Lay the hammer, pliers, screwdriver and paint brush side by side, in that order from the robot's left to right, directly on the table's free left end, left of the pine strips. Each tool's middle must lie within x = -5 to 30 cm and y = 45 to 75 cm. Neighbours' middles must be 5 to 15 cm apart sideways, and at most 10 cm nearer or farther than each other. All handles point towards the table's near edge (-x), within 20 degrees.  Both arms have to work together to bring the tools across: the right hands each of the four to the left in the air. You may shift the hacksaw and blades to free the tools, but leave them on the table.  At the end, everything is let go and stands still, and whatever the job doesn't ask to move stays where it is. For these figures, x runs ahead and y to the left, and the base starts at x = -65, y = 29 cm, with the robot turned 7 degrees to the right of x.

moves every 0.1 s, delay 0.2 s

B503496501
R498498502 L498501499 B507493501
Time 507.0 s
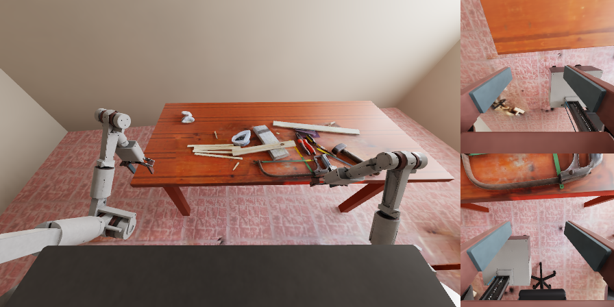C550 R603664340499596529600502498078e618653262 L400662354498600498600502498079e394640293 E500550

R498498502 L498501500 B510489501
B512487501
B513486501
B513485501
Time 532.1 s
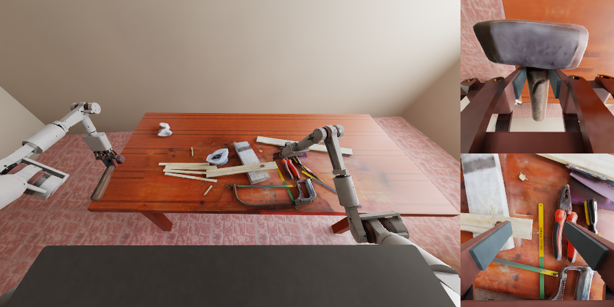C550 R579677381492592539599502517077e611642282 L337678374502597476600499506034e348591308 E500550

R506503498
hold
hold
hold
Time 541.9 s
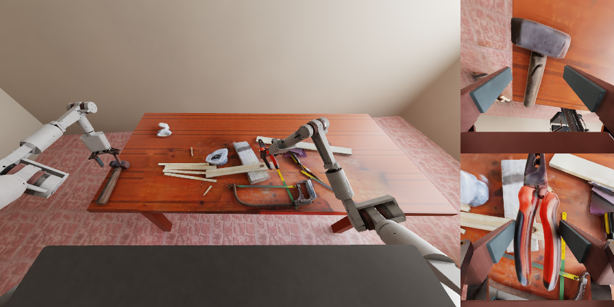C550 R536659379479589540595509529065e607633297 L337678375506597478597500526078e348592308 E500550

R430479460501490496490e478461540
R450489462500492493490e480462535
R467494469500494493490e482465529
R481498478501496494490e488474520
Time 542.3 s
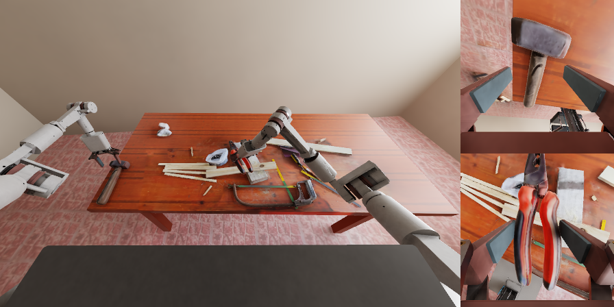C550 R508650365477590536591506541065e599621312 L337678375506597478597500526078e348592308 E500550

R491500488501498496490e492484511
R496500496e497494504
hold
hold
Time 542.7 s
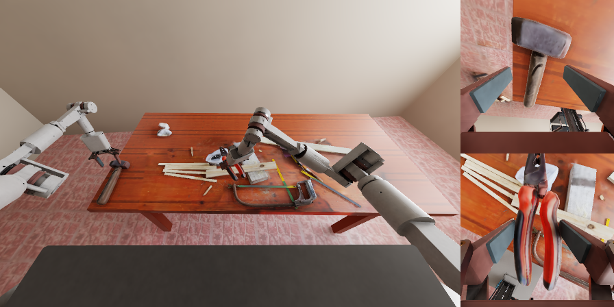C550 R500650356482592536589500545065e594611320 L337678375506597478597500526078e348592308 E500550

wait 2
L504499502e503499503
L516498508e507498506
L532497515501499499500e511498510
L549494521501498498500e516498513
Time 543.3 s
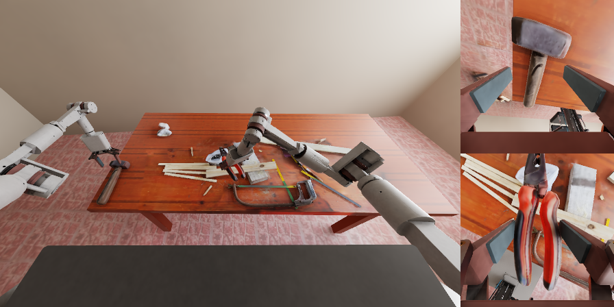C550 R500650356482592536589500545065e593611320 L339678375506597477596501527078e349591309 E500550

L563491524501497498500e521498516
L576487526502497498500e525497518
L586484525502497497500e528495519
L595480522502497497500e533492521
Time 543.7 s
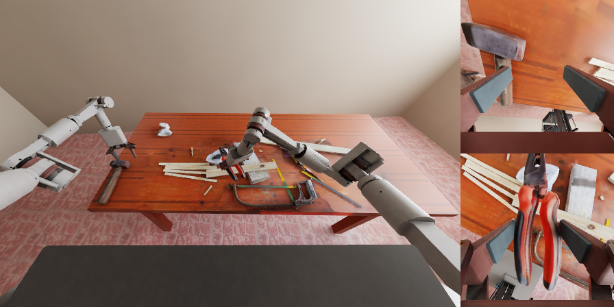C550 R500650356482592536589500545065e593611320 L361675384509597479595498531078e357590314 E500550

L602475517501498498500e537490521
L608471510501498498500e542487522
L608469502500497499500e541486520
L606468494500498499500e544483519
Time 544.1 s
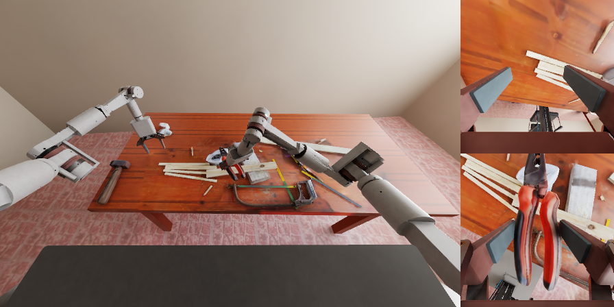C550 R500650356482592536589500545065e594611320 L409664392514597481592494538078e373586324 E500550

L604467486500499500500e543483516
L596467478499498501500e543482513
L588468472499498501500e541481510
L579472467500499502500e538481508
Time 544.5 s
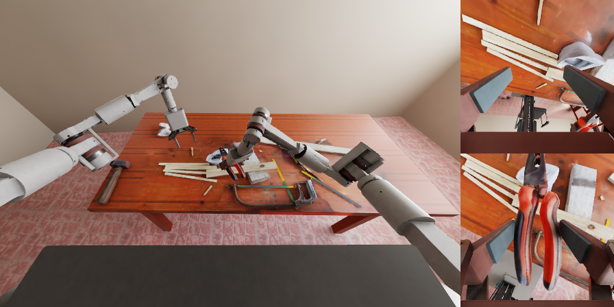C550 R500650356482592536589500545065e594611320 L454650387516597481590494543078e391579331 E500550

L569474466500499502500e536482506
L559478466500500502500e533483504
L546483469500500503500e529485502
L535487473500500503500e524488501
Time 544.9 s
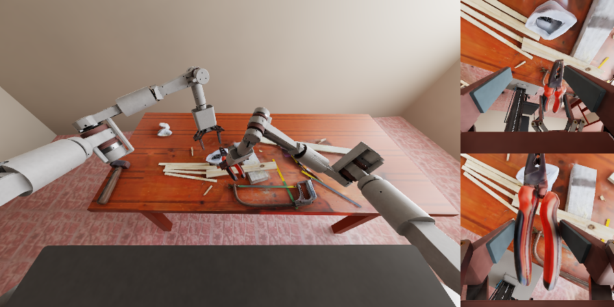C550 R500650356482592536589500545065e594611320 L484639372513597480589498545078e406572334 E500550

L525491480e517491500
L514494489500500501500e510494500
L505498496e505498500
hold
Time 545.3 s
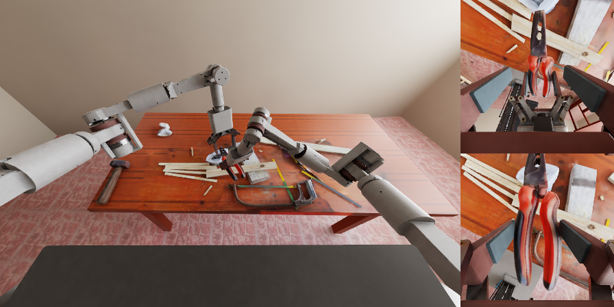C550 R500650356482592536589500545065e594611320 L495635363510597480589500546078e413568334 E500550

hold
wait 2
R500495500
R499490500
R498488501e487509494
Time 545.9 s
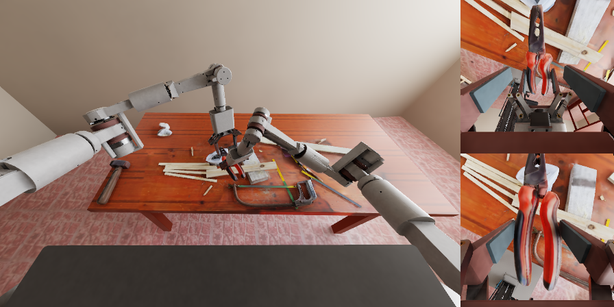C550 R500649356482592536589500545065e592611320 L496635363510597480589500546078e414567334 E500550

R498488501e483513491
R497489499
R497488500
R499488500e485508494
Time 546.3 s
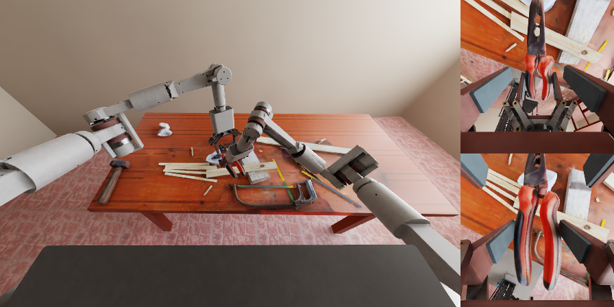C550 R499644356482592536589500545065e588613318 L496635363510597480589500546078e414567334 E500550

R500488500e482512490
R498489498
R498488499
R499488500e486505495
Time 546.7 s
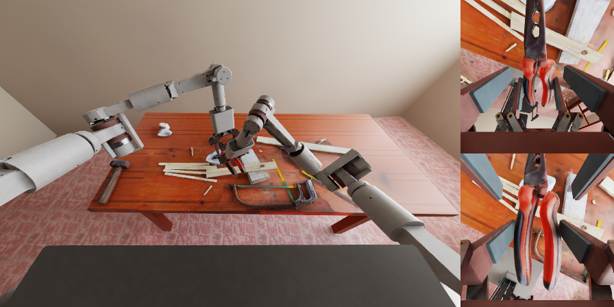C550 R499638357482592536589500545065e583615316 L496635363510597480589500546078e414567334 E500550

R500488500e483507492
R498494499
hold
hold
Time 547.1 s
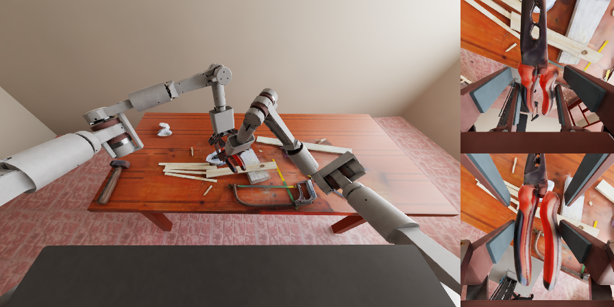C550 R499634356482592536589500545065e579615315 L496635363510597480589500546078e414567334 E500550

hold
hold
L500500500500500500460
L500500500500500500460
L500500500500500500460
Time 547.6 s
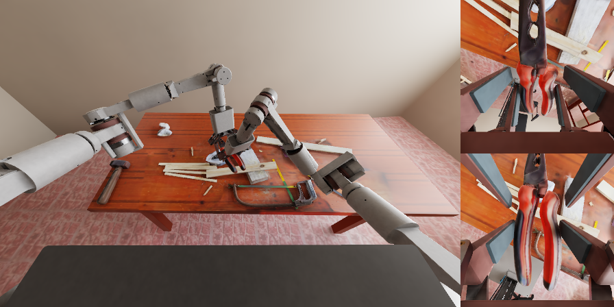C550 R499634356482592535589500545065e579616315 L496635363510597480589500546068e414567334 E500550

L500500500500500500460
L500500500500500500460
L500500500500500500460
hold
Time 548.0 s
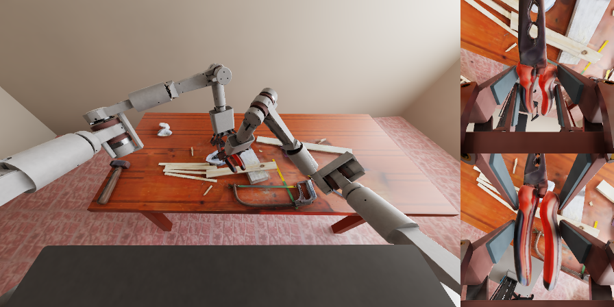C550 R499634356482592535589500545065e579616315 L496635363510597480589500546062e414567334 E500550

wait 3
R501500500500500500514
R500500500500500500514
R500500500500499500512
R500500500500500500505
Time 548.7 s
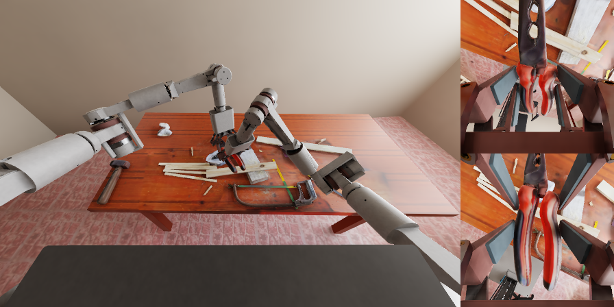C550 R499634356482592536589500545073e579616315 L495635363510598480589500546062e414567334 E500550

hold
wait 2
R502495498
R503489496
R502487495
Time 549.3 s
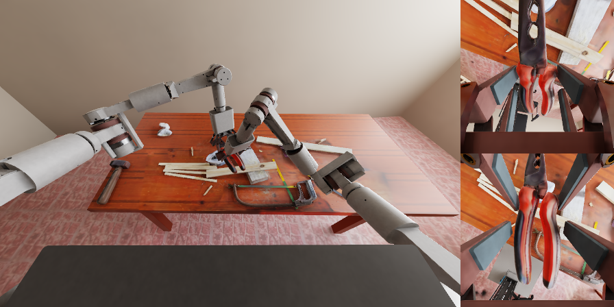C550 R499633356482592536589500545077e578615315 L495635363510598480589500546062e414567334 E500550

R501487495e486504494
R502487495e484505492
R500488493
R501488495
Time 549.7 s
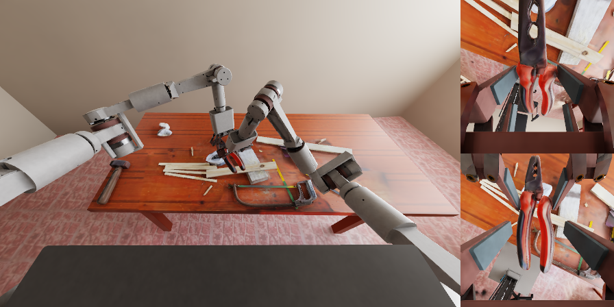C550 R500628354482592536589500545077e575614315 L495635363510598480589500546062e414567334 E500550

R502487496
R501493498e491501497
R500498499e493504495
hold
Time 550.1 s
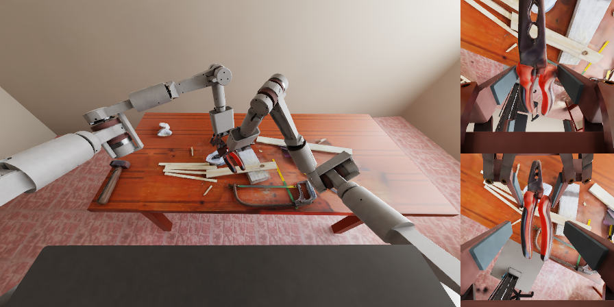C550 R501623353482591536589500545077e573614315 L495635363510598480589500546062e414567334 E500550

hold
hold
L499500501e499501500
L497500505501501499490e497504500
L494500510501504497490e495509499
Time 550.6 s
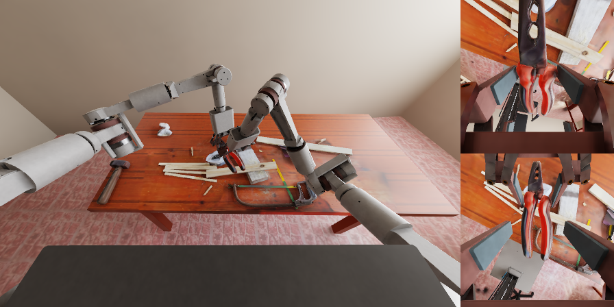C550 R501623353482592536589500545077e572615314 L495635363510598480589500546062e414568334 E500550

L490501515502506496490e493513499
L486502519503506496490e490517498
L481503522504506495490e489521497
L475505526504507495490e486524496
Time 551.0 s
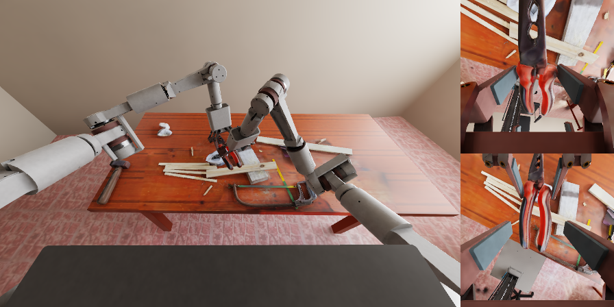C550 R501623353482592536589500545077e572615314 L492634370513598483592494538062e411573334 E500550

L468509528504507496490e487526494
L461511529505507496490e484529492
L453514529505507496490e482531490
L446518527505506498490e483532489
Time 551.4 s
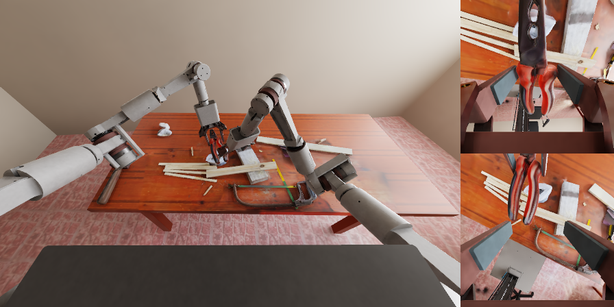C550 R501623353482592536589500545077e572615314 L478637382518598489596485526062e406583331 E500550

L437522524504505499490e483533487
L430526519503505500490e482533485
L424529513503504501490e482533483
L418532506502503503490e482533481
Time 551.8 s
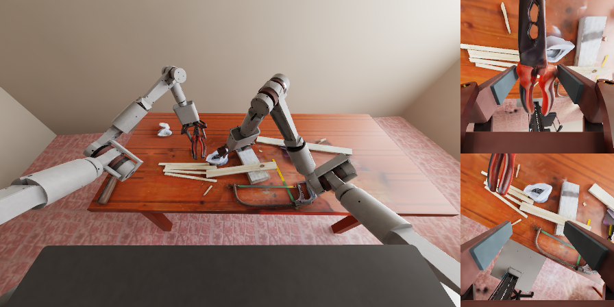C550 R501623352482592536589500545077e572615314 L451646393518598494597483515062e398597326 E500550

L415534497500503504490e484530480
L415535489498502504490e484529479
L416535481497501504490e485527479
L417534473496501504490e486526478
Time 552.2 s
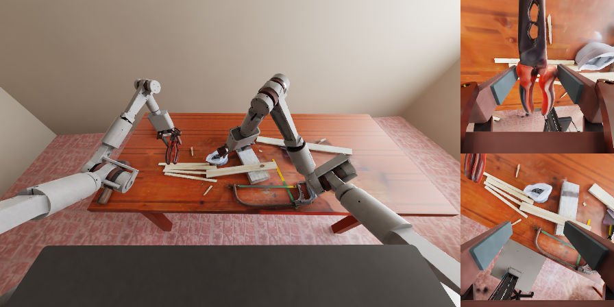C550 R501623352482592536589500545077e572615314 L419658394514599495599487509062e392608318 E500550

L423531467495501504490e487523478
L430527464494501504490e488520479
L438524462494501504490e490518481
L446520463495500503490e492516482
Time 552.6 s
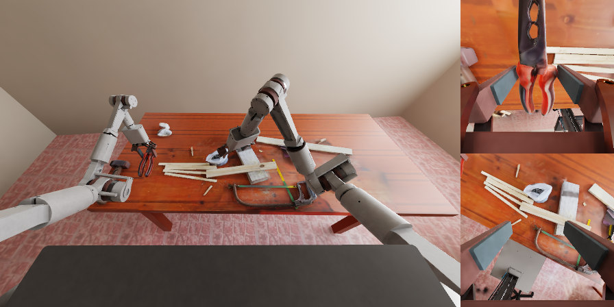C550 R501623352482592536589500545077e572615314 L381673380506599487600495506062e386619309 E500550

L454517465495500502490e493513484
L465513470495500502490e494510488
L476508478496500501490e496507491
L487505487e498504495
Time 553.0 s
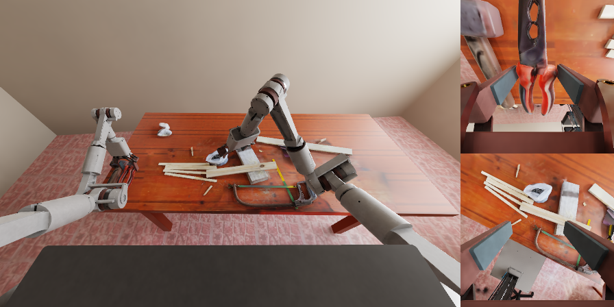C550 R501623352482592536589500545077e572615314 L361680366502598480600499506062e383625303 E500550

L495502495e499502497
hold
hold
hold
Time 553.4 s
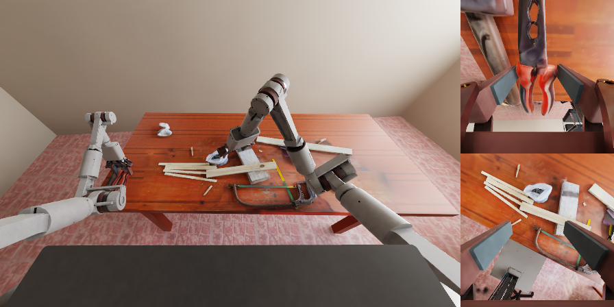C550 R501623352482592536589500545077e573615314 L358681362502598478600499506062e382626301 E500550

hold
R505506508499500500500e507504499
R522522526497500503500e525515494
R548543547496501506500e550530484
R579564562496504506500e569538473
R611579566498507504500e581539461
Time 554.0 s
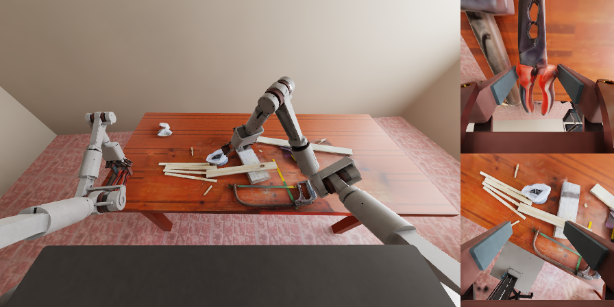C550 R510632363477591533589505546077e584621309 L358681362502598478600499506062e382626301 E500550

R638584558501509501500e586534450
R587550527500506500500e550518468
R590546516501506498500e546512466
R626552521505506495500e561511453
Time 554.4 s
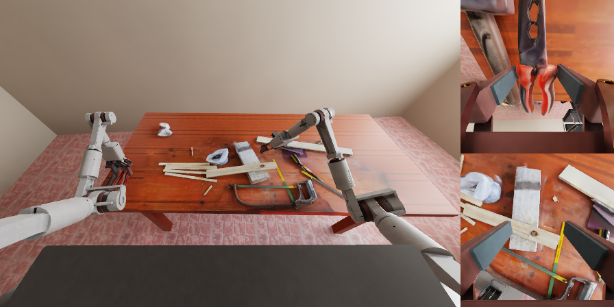C550 R555661385477591535592509537077e614634293 L358681363502598478600499505062e382626301 E500550

R628548509504507493500e556506454
R581528501502504495500e534502470
R532511498e513500489
R506502499
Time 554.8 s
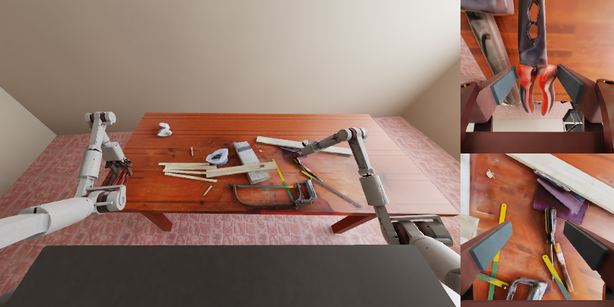C550 R599678391486590542595500532077e631637280 L358681363502598478600499505062e382626301 E500550

hold
hold
hold
R500505502501498500469 L500504500
R499511503501496500469 L500509500
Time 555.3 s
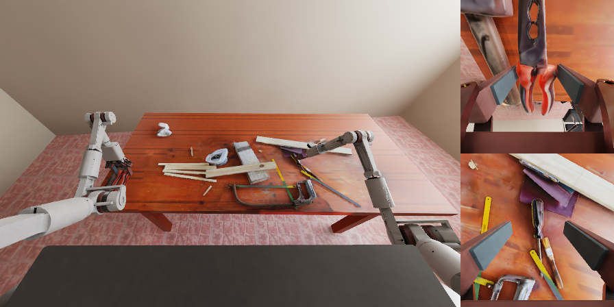C550 R600678391486590542595500532077e633637278 L358681362502598478600499506062e382626301 E500550

R499514501500496500477 L500511500
R499514502500497500495 L500511500
R499514502 L501510500
R499513502 L500510499
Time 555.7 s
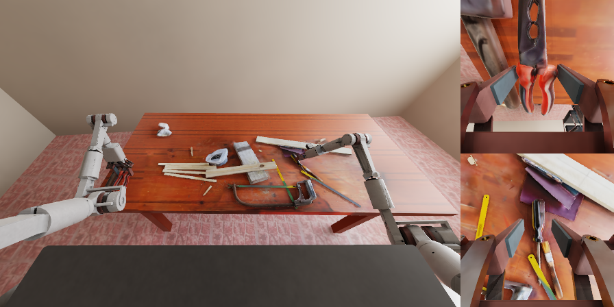C550 R600683393484589542593499537045e633637277 L357685363502598478600499506062e382627300 E500550

R499513502 L500510499
R499514502 L500511500
R499514502 L500511500
R499513502 L500510499
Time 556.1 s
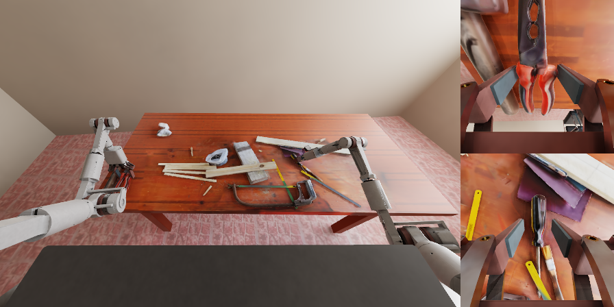C550 R599688394484589542593499537045e632638277 L357690363502598478600500506062e382628299 E500550

R499507501500500500460 L500506499500500501514
R500502499500500500460 L501502500500500501512
R500500499500500500467 L501500500500500500510
R500501499500499500476
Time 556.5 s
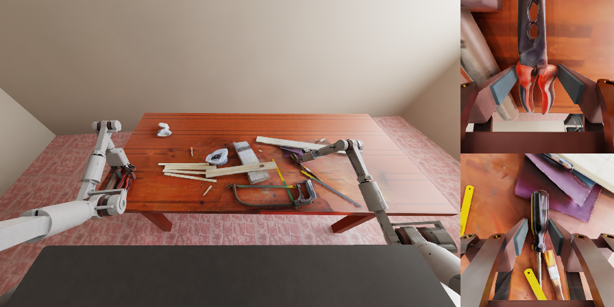C550 R599691394483589543593500537025e631638277 L357692362501598478600500505070e382628299 E500550

R500500499500499500476
R500501500499500500476
hold
R500494499505500501490 L500498500
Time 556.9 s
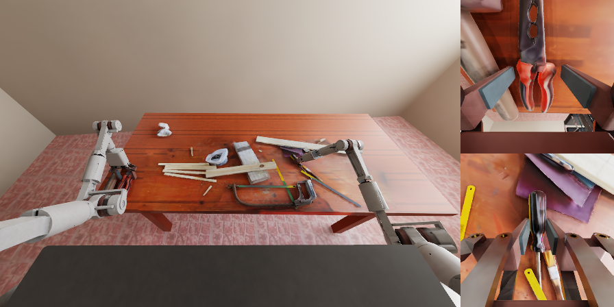C550 R599691394483589542593500538025e632639275 L357692362501598478600500505072e382628299 E500550

R501488498509500503490 L500495500
R501488497508500504490 L500494500
R501488498508500504490 L500494500
R501488497509500504490 L500494500
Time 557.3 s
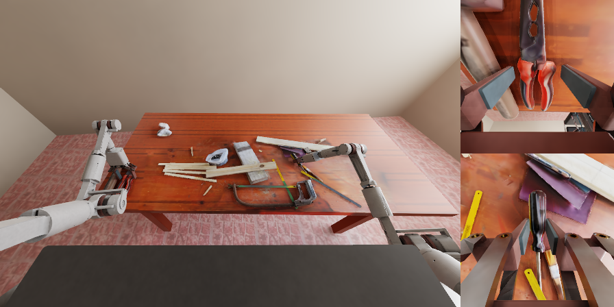C550 R598687394480584551593499538025e633640269 L357691362501598478600500505072e382628299 E500550

R501488497509500504490 L500494501
R501490499508500503490 L500494501
R500490501508500503490 L500494500
R498490504508500503490 L500494500
